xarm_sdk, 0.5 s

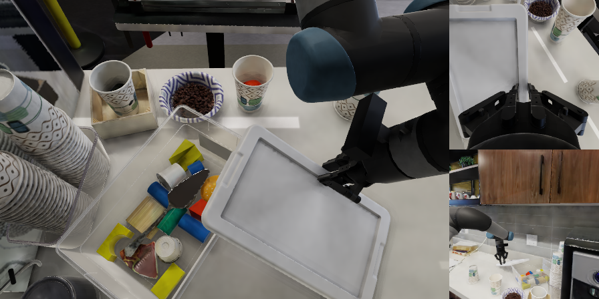R 649 206 95, -18 -35 -92, -90 44 1, 21. Camera 848 20 579, -45 -1 -89, 0 100 -1
arm.set_servo_cartesian([648.9, 206.3, 95.4, 179.3, -23.0, -115.7])
arm.set_gripper_position(206)

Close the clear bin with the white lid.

arm.set_servo_cartesian([634.8, 173.5, 158.4, 179.3, -5.9, -106.7])
arm.set_gripper_position(0)
